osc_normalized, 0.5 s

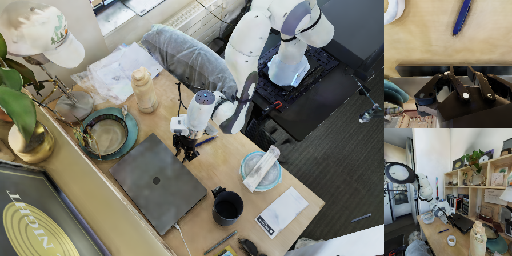R 672 10 45, 40 2 -92, -1 100 2, 35. Camera 930 389 1219, -29 -34 -89, -75 67 -1

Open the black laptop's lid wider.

[0.173, 0.003, 0.323, 0.001, -0.001, 0.004, 0.16]
